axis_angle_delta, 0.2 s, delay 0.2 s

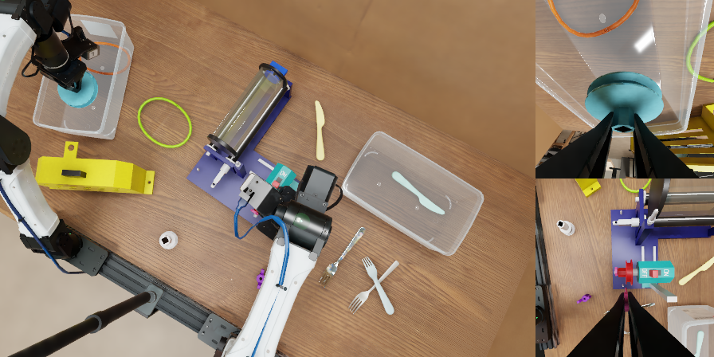R 322 -158 200, 3 35 -94, 99 -10 0, 5. L 354 421 132, -22 5 -97, -4 -100 -5, 25. Camera 271 -180 959, 14 8 -99, 49 -87 0

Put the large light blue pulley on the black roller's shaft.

right position: 0.0 0.0 0.0; rotation: -0.08 -0.34 -0.94 0.1; gripper: 0.0
left position: -1.4 -6.2 7.2; rotation: 0.27 -0.96 -0.01 15.1; gripper: 2.2
